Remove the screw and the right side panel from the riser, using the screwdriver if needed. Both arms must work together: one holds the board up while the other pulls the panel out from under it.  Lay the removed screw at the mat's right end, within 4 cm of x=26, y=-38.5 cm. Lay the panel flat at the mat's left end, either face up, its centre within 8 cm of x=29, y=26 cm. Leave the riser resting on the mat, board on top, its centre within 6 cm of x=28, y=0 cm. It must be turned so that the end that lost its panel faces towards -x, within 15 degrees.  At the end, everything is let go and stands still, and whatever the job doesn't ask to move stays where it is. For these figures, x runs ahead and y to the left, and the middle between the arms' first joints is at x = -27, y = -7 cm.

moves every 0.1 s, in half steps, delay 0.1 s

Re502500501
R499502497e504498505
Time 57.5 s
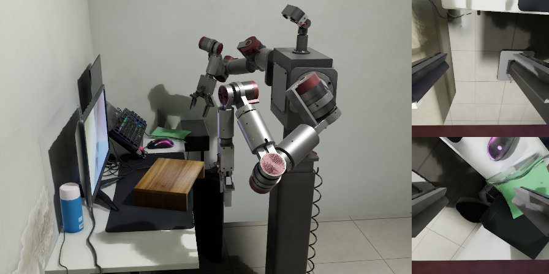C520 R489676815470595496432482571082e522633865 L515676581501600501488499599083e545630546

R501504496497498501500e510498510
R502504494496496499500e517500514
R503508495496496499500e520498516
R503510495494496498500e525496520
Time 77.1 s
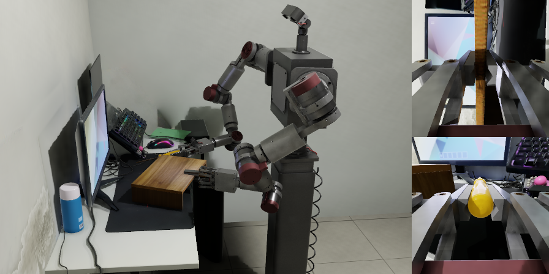C520 R458698743413508451451500587019e521653836 L478693673406499533499600501011e531647612

R495480518503486499490 L488496499499514502490
R497478519503482499490 L488498499500518500490
R494476523503480499490 L487496498499518502490
R493478522503480499490 L484496499499518502490
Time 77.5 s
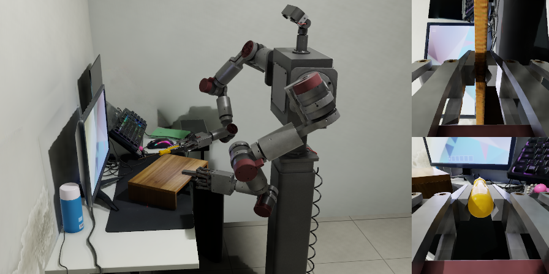C520 R458695746420510441441500581019e516644843 L476693673410499543500600501011e528644608

R491476523503480499490 L483496500499520502490
R494478523504478501490 L481496499499524502490
R493478524504476501490 L481494499501524503490
R493484517503484502490 L487494498498514503490
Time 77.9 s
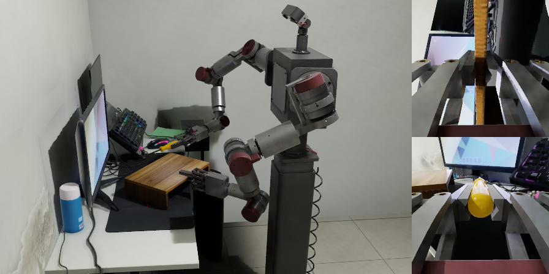C520 R458691749431512429429502570019e511632851 L474693673418499557500600502011e523639603

R490484518505484503490 L486496500499516502490
R495484518503476499490 L482498502500524500490
R490478525503474502490 L478496500498526503490
R491478523505474503490 L480494501498524503490
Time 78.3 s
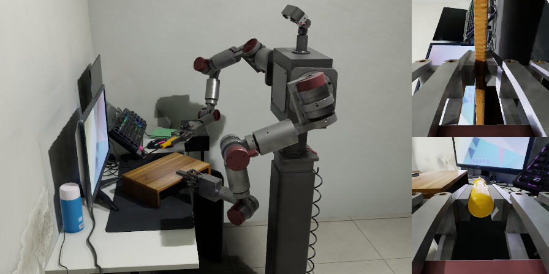C520 R457688753442513419419502558019e508621855 L471693673428499569500600502011e520634600

R493478522505474503490 L480496501499524502490
R491478520505474503490 L479496503499524502490
R494480520505474503490 L483500503498518503490
R494478520503474502490 L489504502498514503490
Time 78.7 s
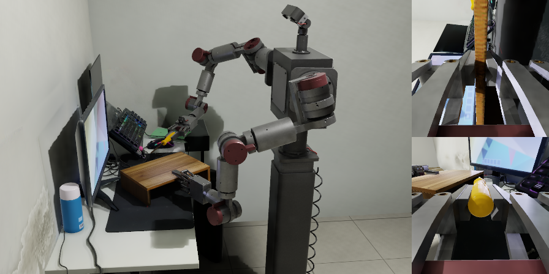C520 R456685758458516410409501542019e505611855 L467693674440499580500600501011e518631598

R495480518503474502490 L492506502499512502490
R498480518503472502490 L494510501497508501490
R498480518503472502490 L497512501
R498480518503474502490 L498512499497500498490
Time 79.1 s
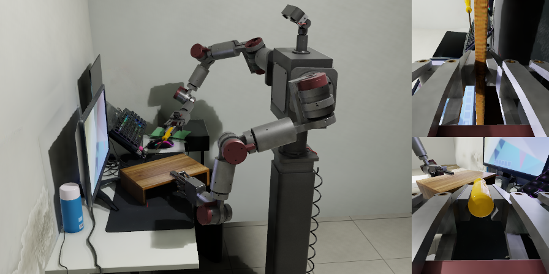C520 R455681763476517405403501525019e502607853 L466695674444500583500600500011e519632598

R499488509510478546490 L500508500
R500496500517480589490
R500500500517482596490 L500502500500500500524
R499502502517482596490 L500500500500500500524
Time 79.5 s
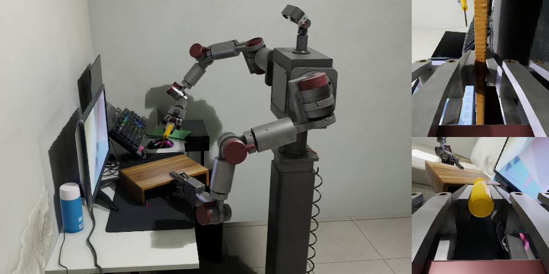C520 R455679763483517403414449506018e501607851 L465695674444501583500600500013e519632598

R500502500513488567490 L507502490500500500519
R500500500507494536490 L513502480
R499500502504496529490 L517502475
R499500502504496529490 L517502475
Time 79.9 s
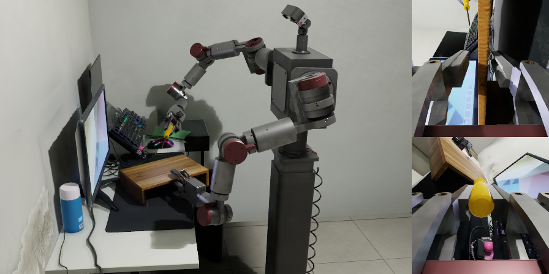C520 R455679763483517403443418496018e502607852 L468695671444500583500600500033e519632596

R502502501505494528490 L517502475
R500500500507494529490 L515500474
R498500499505496525490 L513502477
R500500500505494532490 L516502480501498496500
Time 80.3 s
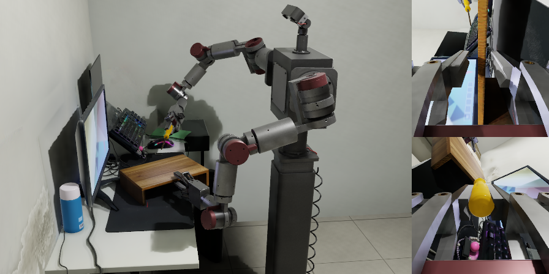C520 R455679763483517403462408490018e502608852 L471695666444500583501600500033e519631593

R499502502507492543490 L522502481501498491500
R499502502509492547490 L522502481501498491500
R500500500509492547490 L520500482501498491500
R500500500505496528490 L513500487
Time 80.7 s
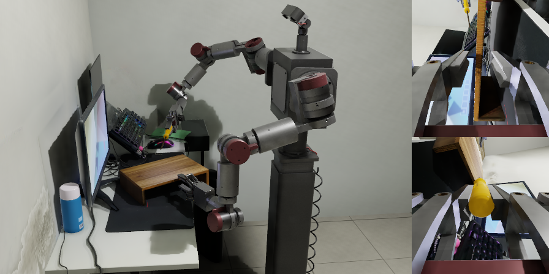C520 R455679763483517403493402484018e502607853 L475696663443503582507600501033e518630591

R497488501508498506490 L513500495502498494500
R496478502516500498490 L517500500502496487500
R489468502517500500490 L519502501501496484500
R488466504517498500490 L516500501503496485500
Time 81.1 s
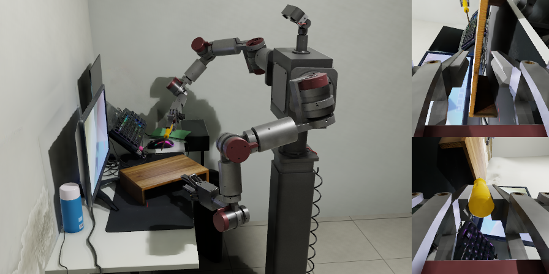C520 R455676763484526405494403475018e503600855 L479696662442507581515599503033e518628590

R492476502511498502490 L510500500502498489500
R493474500511500502490 L512500501502496489500
R494474501514500497490 L515500503502496487500
R488464499516498501490 L519502503504496483500
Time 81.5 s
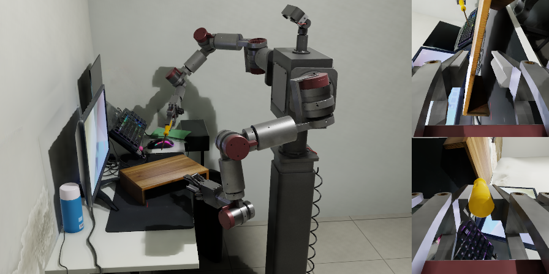C520 R454672764485535408493406465018e504589856 L482696663441511580524597505033e517626589

R488466499516498501490 L518500502504496483500
R491474499512498501490 L512502501502498489500
R494476498512498501490 L511500502502498489500
R494474498514498500490 L517502504503496485500
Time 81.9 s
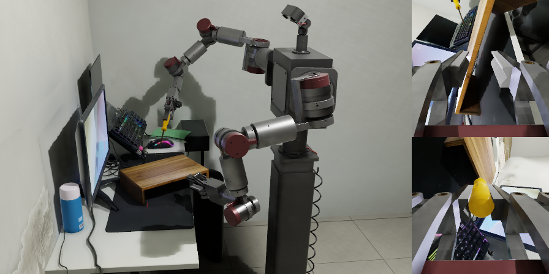C520 R452667765486546412492411455018e506577855 L485696663440516579535593508033e516624589

R492468497517498500490 L519502503501494484500
R492468497517498500490 L518500502501496484500
R495476497511498502490 L511500502502498489500
R496478495512498501490 L512500501502496489500
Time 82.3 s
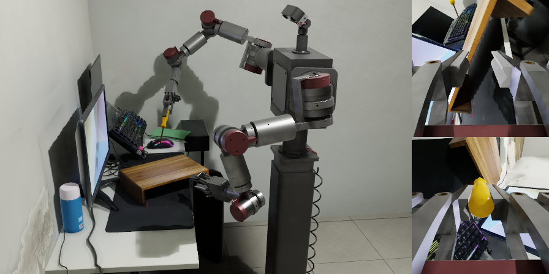C520 R451662765487555417491416446018e507566850 L489697664440521577544589510033e515621588

R499476494518498498490 L519502503502496482500
R497468491522494500490 L522502503503496481500
R498474492516496501490 L515500503503496485500e500490486
R503480485515496503490 L516502501503496485500
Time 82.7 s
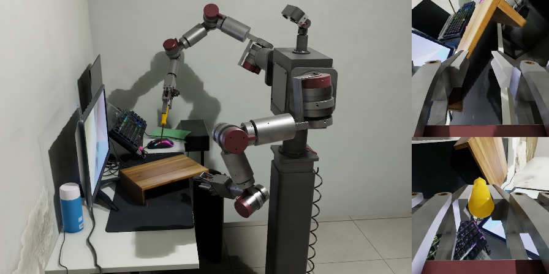C520 R451657763489564424491423437018e508558844 L492697664440527576553584513033e515619587

R508484481518494502490 L518500502502494482500
R509482477519492501490 L521500505503494481500
R507484478516494501490 L518500502504496483500
R510490478515494503490 L516502501502496487500
